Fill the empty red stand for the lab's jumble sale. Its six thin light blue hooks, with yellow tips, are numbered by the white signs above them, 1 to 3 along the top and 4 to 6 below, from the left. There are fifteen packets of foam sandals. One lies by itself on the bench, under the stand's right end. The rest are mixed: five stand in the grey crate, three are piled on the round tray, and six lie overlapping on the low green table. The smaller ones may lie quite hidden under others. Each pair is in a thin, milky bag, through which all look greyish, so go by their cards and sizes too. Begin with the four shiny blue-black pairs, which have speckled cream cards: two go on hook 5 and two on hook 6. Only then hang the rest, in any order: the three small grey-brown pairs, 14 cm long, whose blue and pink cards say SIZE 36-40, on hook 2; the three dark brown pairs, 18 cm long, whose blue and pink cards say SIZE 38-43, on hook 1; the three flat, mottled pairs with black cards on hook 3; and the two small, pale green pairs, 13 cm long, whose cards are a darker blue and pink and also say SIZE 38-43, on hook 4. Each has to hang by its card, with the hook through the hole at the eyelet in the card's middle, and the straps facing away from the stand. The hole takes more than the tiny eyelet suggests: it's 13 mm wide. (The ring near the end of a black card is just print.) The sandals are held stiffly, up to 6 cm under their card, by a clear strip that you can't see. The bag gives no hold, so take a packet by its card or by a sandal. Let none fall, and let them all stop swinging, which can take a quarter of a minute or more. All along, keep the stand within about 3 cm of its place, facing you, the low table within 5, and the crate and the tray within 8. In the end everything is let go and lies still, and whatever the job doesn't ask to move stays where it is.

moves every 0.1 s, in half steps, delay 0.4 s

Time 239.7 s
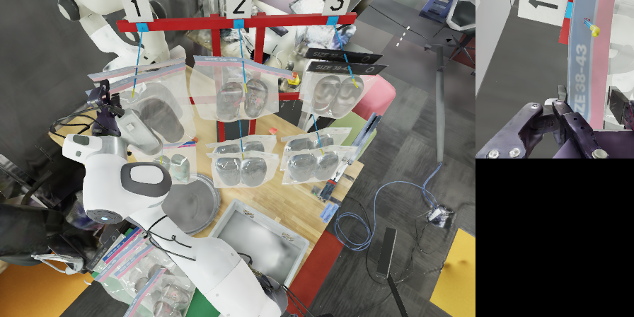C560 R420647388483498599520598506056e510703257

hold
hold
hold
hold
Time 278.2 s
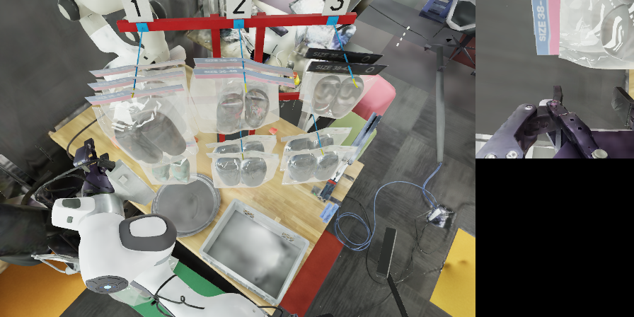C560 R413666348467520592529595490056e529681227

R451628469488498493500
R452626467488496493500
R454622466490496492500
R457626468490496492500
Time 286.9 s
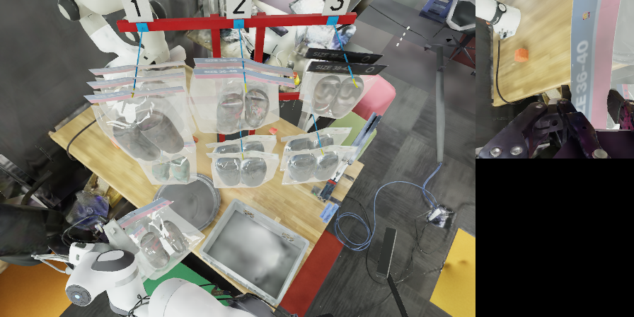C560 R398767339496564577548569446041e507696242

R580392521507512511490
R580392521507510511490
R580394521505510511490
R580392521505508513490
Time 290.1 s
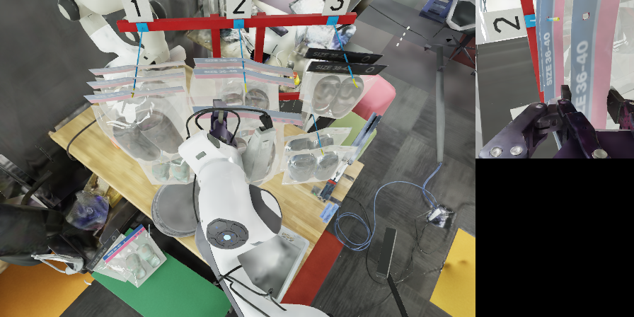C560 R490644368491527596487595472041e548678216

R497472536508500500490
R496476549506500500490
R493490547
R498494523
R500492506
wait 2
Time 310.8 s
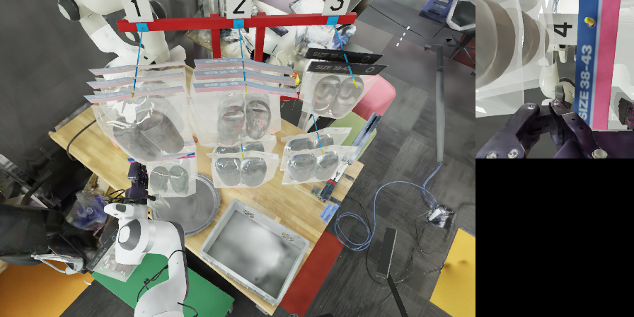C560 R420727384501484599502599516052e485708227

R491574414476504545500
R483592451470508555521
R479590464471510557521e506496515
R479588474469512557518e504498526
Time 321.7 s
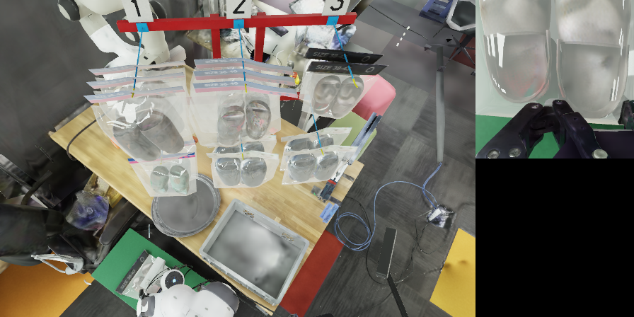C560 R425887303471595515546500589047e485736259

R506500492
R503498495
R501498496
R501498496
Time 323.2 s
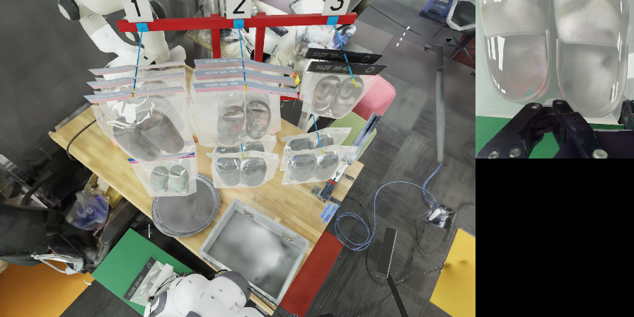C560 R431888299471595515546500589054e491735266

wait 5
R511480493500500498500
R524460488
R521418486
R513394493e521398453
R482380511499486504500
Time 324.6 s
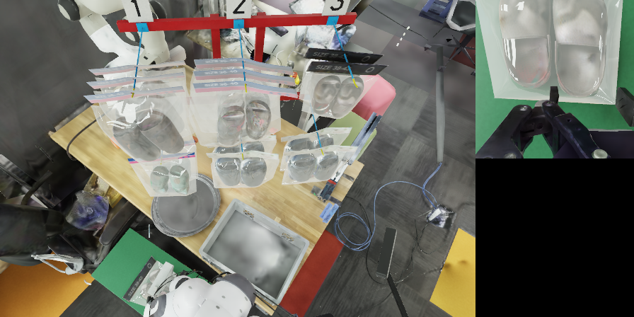C560 R432868298470594514542500591063e496719259

R438494542506436492500
R450496539509436487500
R460498545511438485500
R459498543512440483500
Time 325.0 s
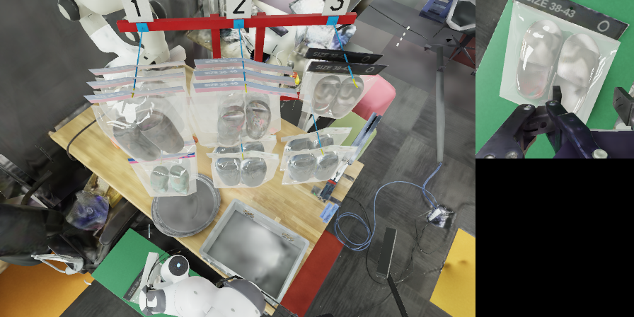C560 R420856307465594501502500600058e498712255

R457500535516440482500
R464504538518440481500
R467506539517440479500
R468520537517446477500
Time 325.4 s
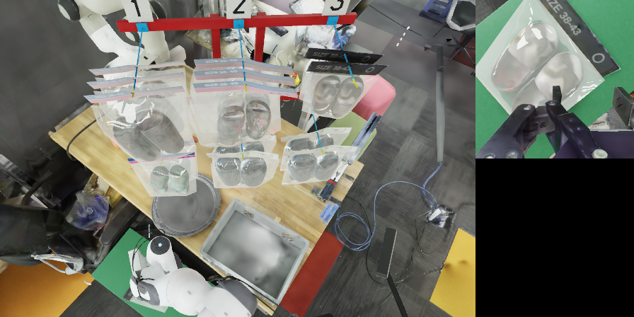C560 R410855315476597494455494589058e492719256

R470534536517450477500
R481550523509474485500
R493552512503496495500
R504526507
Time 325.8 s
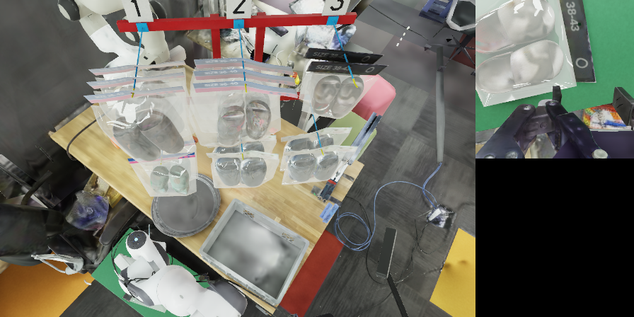C560 R402856322491600499420493560058e486729256

R501504504
R500492500
R502496500
hold
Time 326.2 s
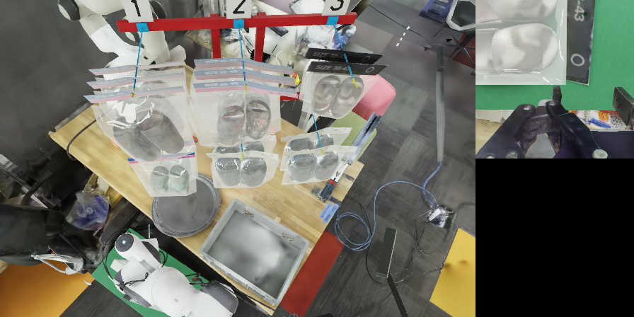C560 R400866325497600503414496551058e482740257

hold
hold
hold
R500528500498500499500
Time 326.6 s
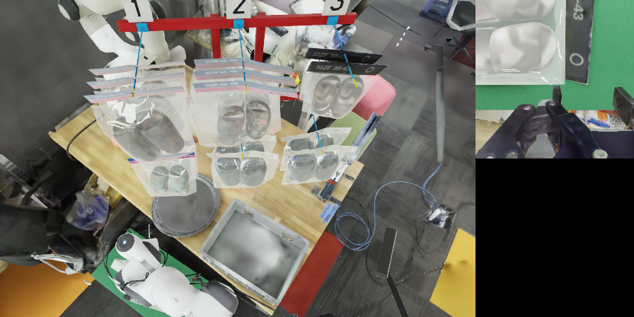C560 R400865325497600503414496550058e482743257

R498556500497500497500
R493590506497500497500
R491598506499500496500
R493576506
R493550506
R497526505
R499518504
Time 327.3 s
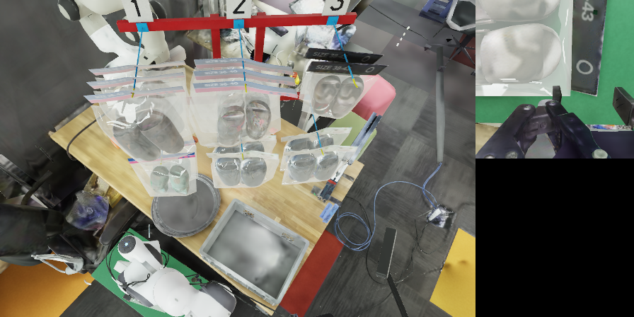C560 R400881324500600501414499550058e481753258

R499514502
R499512502
R499506502
hold
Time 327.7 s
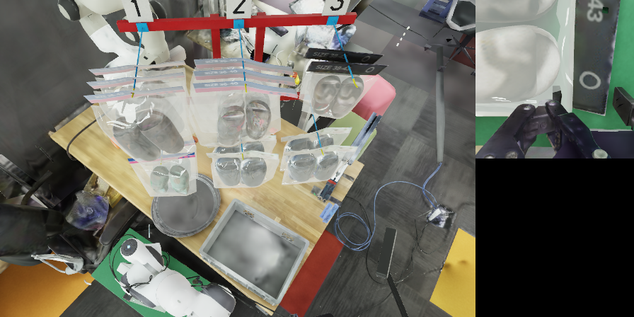C560 R400889325500600501414500550058e481764259

hold
hold
hold
R500500500498500500460
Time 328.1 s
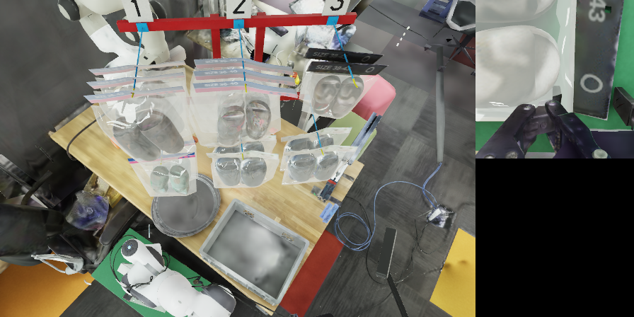C560 R399890325500600501414500550058e481766259

R500500500498500500460
R498500500500500500460
R500504500500500500460
R500504500500500500460
R500504500500500500460
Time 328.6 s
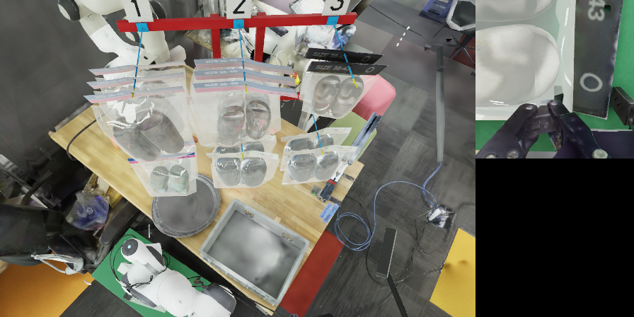C560 R399890325500600500414500551045e481766259

hold
hold
hold
hold
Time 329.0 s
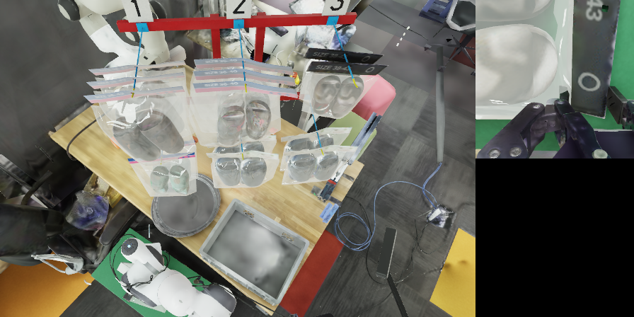C560 R399890325500600500414500550045e481763259

R500486500
R500468500
R502436500
R501414498
R503416497
R505428497
R506450499
R505460497
R503478497
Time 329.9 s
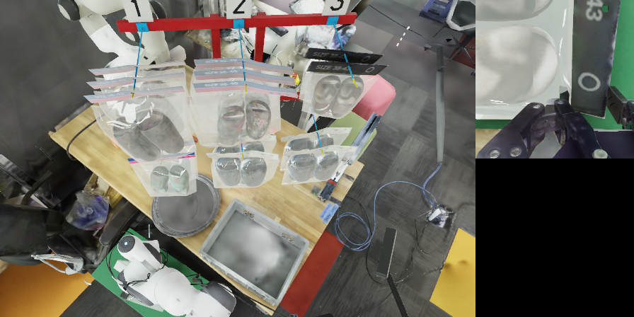C560 R399875325500600501414499551045e481754259

R504490499
R504496499
R502496500
R500494500
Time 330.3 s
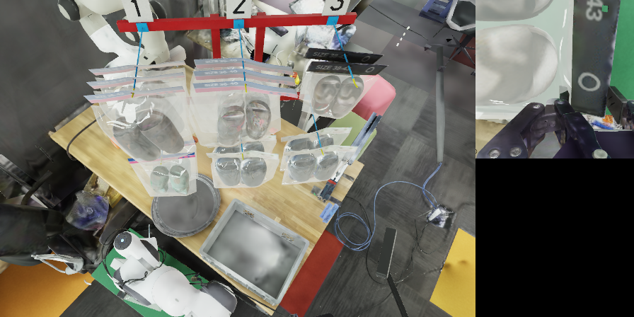C560 R399868325500600501414499551045e481746258

R500494500
R502496500
hold
hold
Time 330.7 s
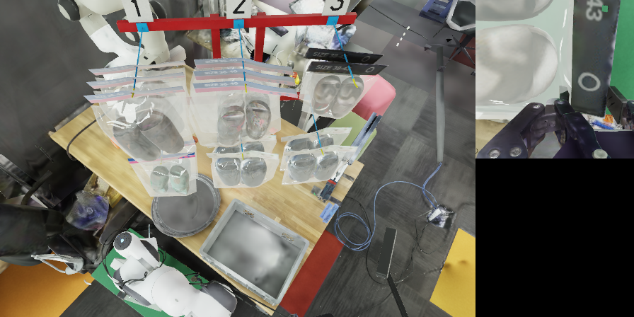C560 R399868325500600501414500550045e481746258

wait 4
R508480508500502502490
R518460516500504502490
R537426526499508504490
R549408529499510504490
R562392534500512506490
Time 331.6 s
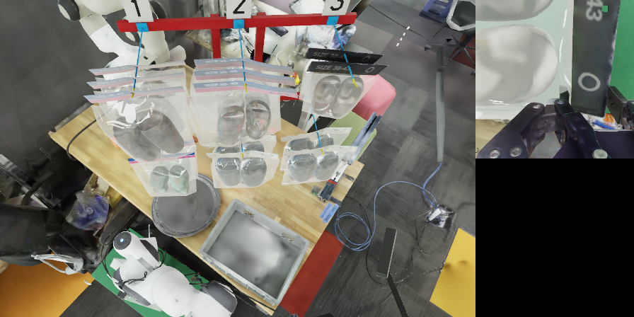C560 R400867326500600501414500551045e482742258

R565384535502514508490
R568384532503514512490
R569384530505514511490
R573386527505512511490
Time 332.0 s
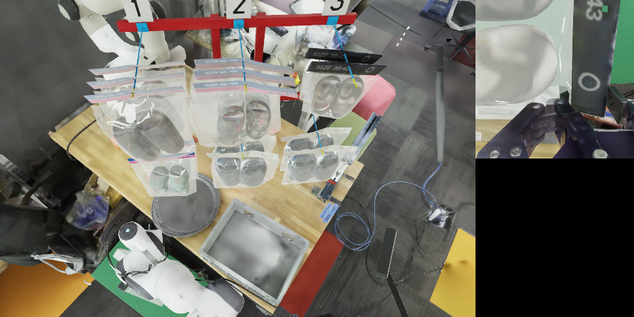C560 R409848333497600501418497557045e488728257

R573386527507512511490
R574386525507512513490
R576388522507512513490
R579390517507510513490
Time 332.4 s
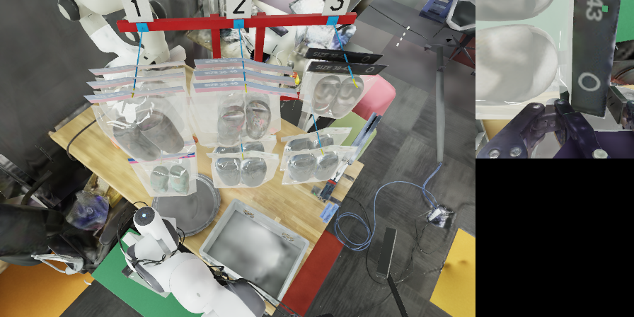C560 R423823340489599505425488565045e501708254

R583390518507510513490
R584392516507510513490
R586392515509510512490
R588396513509510512490
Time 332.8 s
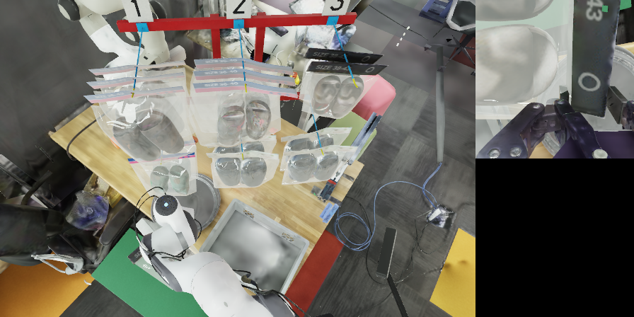C560 R439799346481597512433478571045e515693246

R590396513509510512490
R592398512509510512490
R594398512509512512490
R596400511511512512490
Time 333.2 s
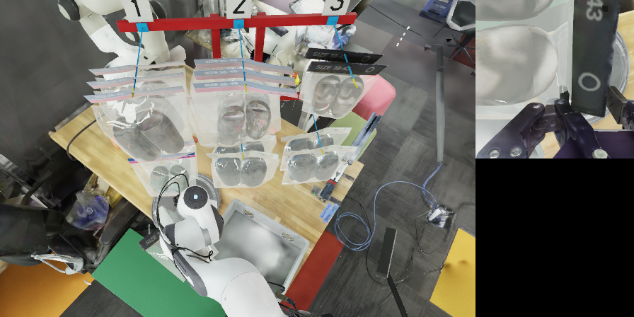C560 R458776349473594520442468574045e530684235

R598402514513512511490
R598404514513514511490
R601406516513514511490
R601406518515514511490
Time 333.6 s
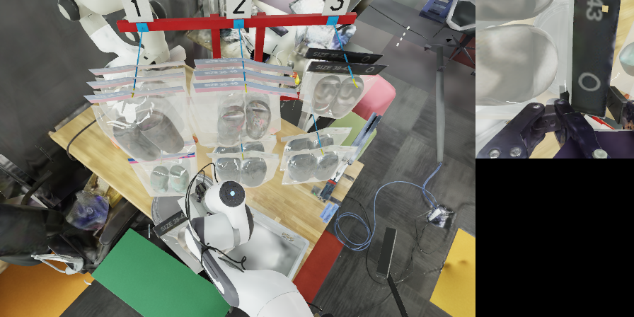C560 R478754353466589530452457576045e544679223

R602406520516516513490
R601406518517516512490
R603408517519516510490
R605408517519518510490
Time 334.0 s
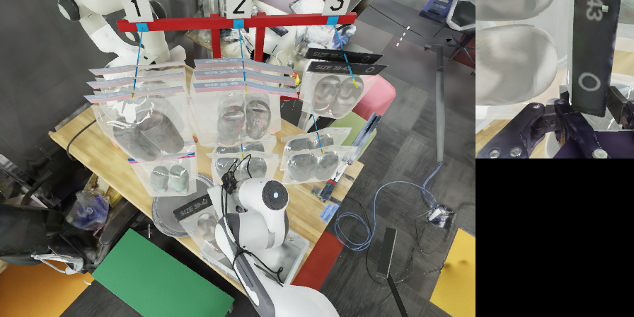C560 R499733356463582543465445576045e554678213

R605408517519518510490
R605408517518518508490
R607408514520518507490
R607408514522520507490
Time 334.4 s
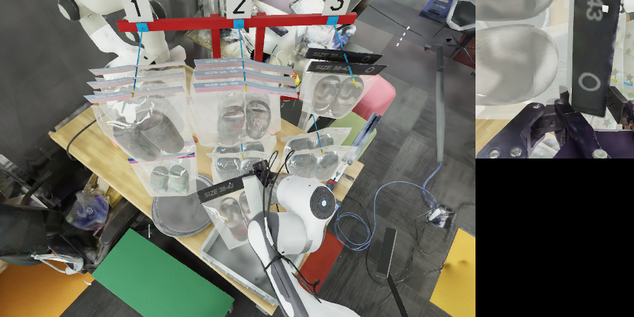C560 R522714360462572558480433571045e560679204

R608408510522520507490
R608410510522520505490
R609408508522520505490
R609408508524522504490
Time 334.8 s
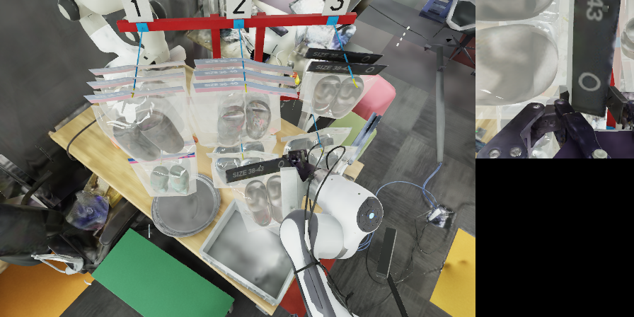C560 R545695363467560573495422562045e563680199

R609408506524522504490
R607408508525522502490
R608408510525522500490
R589420525521520501490e483490537
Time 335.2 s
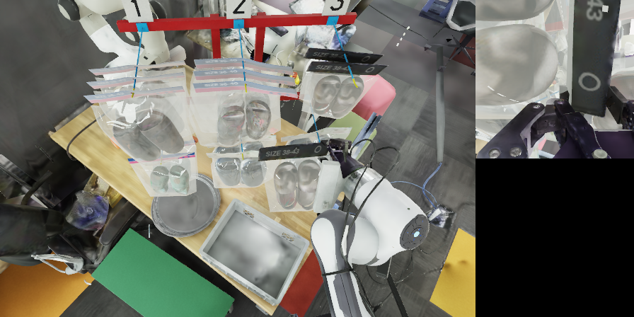C560 R569676364477546586507413548045e565681197

R568432534516516500490e480488552
R528462547508508498490
R501484545
R488494528
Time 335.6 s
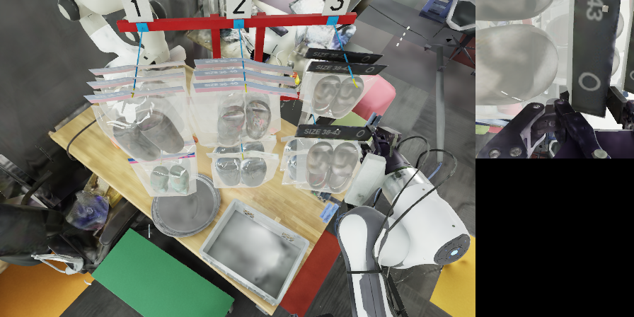C560 R591659365490530595516406531045e565681199

R498490509
R500492498
R498494499
R496496501
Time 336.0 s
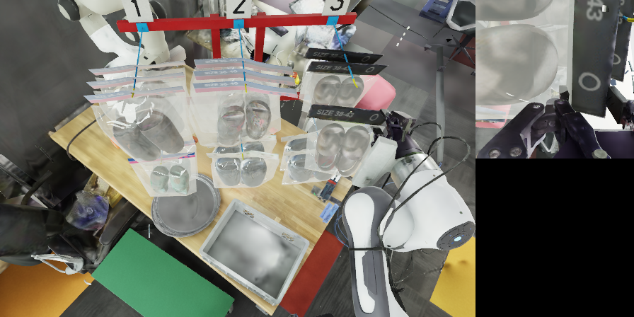C560 R594655373494527596516405528045e562679207

R496494501
R498496500
hold
hold
hold
